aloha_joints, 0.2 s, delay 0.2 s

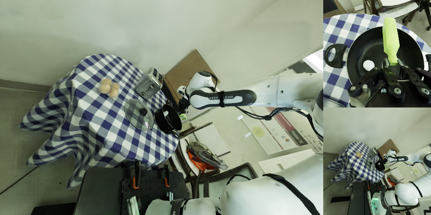R joints -18 14 8 -126 -52 135 -63, 542 -191 177, 2 -54 -84, -100 -5 0, 20. Camera 74 422 461, 64 -63 -45, -15 -67 73
[-0.309, 0.253, 0.132, -2.200, -0.915, 2.365, -1.102, 0.23]

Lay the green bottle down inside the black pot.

[-0.287, 0.422, 0.094, -2.161, -1.047, 2.448, -0.949, 0.00]
